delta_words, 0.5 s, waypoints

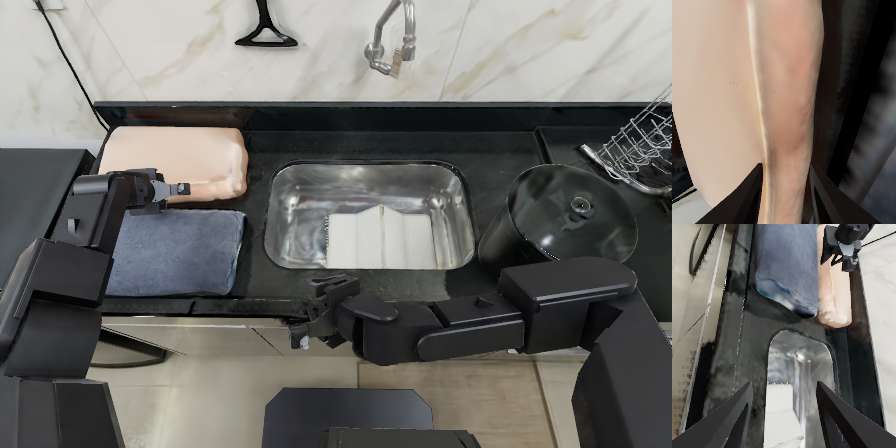R -49 597 176, -66 56 51, -2 -69 73, 50. L -434 696 462, -4 84 54, 6 54 -84, 36. Camera 931, -1 88 47, 100 1 0

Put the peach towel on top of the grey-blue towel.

R right 0 open 1 L left 1 down 20 away 11 tipaway 0 open 1
